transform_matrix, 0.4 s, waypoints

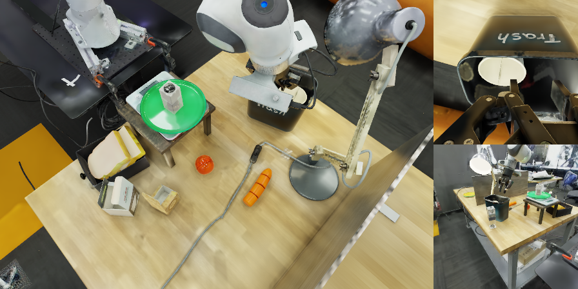R 681 133 214, -2 40 -92, -97 -23 -8, 42. Camera 892 -335 805, -31 34 -89, 74 67 0
matrix: 0.243 -0.970 -0.024 0.681 -0.887 -0.232 0.399 0.133 -0.392 -0.076 -0.917 0.214; gripper: 0.042

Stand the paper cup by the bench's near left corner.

matrix: 0.154 -0.988 0.032 0.669 -0.914 -0.130 0.385 0.183 -0.376 -0.088 -0.923 0.136
